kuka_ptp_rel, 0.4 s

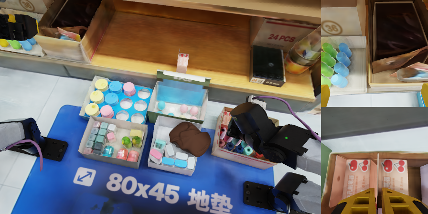R joints 53 58 27 -27 25 50, 201 -248 79, 63 13 -77, -1 -98 -18, 3. L joints 18 52 64 -49 14 10, 272 445 298, 82 0 -57, 0 -100 0, 93. Camera -125 -59 703, 46 10 -88, 21 -98 0

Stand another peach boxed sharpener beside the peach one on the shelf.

R: PTP_REL {A1 1.89, A2 1.45, A3 4.98, A4 -7.02, A5 2.90, A6 1.96}
R: GRIP(0.0)
